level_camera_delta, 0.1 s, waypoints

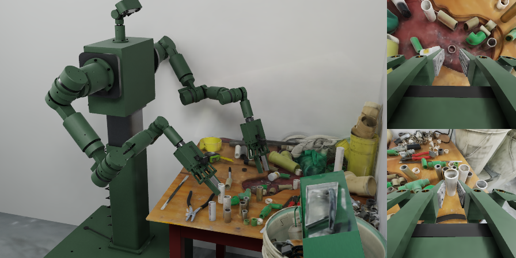R 95 786 1486, 64 63 -44, -56 0 -83, 24. L 305 822 1747, 27 90 -33, -76 0 -64, 32. Camera 871, 0 34 94, 100 0 0

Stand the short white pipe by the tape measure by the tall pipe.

R497521501500501501493 L515522483501499500501
